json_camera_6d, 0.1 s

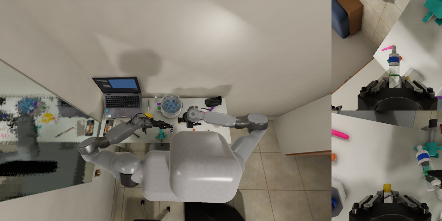R 120 96 1226, -21 22 95, -97 2 -22, 17. L 47 132 1172, 89 19 41, -31 -38 87, 24. Camera 1296, -2 -36 -93
{"right": {"position": [0.120, 0.096, 1.226], "rotation": [0.070, 0.976, -0.208, -0.975, 0.023, -0.221], "gripper": 0.017}, "left": {"position": [0.047, 0.132, 1.172], "rotation": [-0.324, 0.905, 0.277, -0.314, -0.379, 0.870], "gripper": 0.024}}

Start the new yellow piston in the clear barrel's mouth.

{"right": {"position": [0.108, 0.087, 1.197], "rotation": [0.091, 0.992, -0.087, -0.943, 0.058, -0.328], "gripper": 0.000}, "left": {"position": [0.047, 0.132, 1.172], "rotation": [-0.324, 0.905, 0.277, -0.315, -0.379, 0.870], "gripper": 0.000}}
